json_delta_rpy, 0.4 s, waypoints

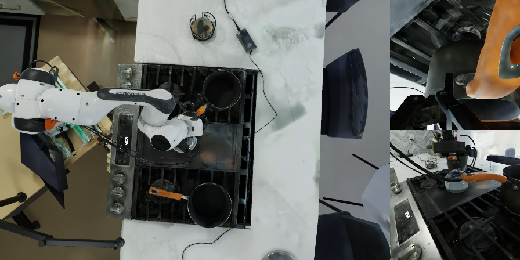R 552 -472 171, 59 6 -81, -9 100 1, 56. Camera 447 -565 1469, 2 3 -100, 78 -62 0

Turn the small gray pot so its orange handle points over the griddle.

{"arm": {"position": {"x": -49.0, "y": -4.0, "z": 68.8}, "rotation": {"roll": 0.2, "pitch": 0.6, "yaw": 0.2}, "grip": 1.00}}
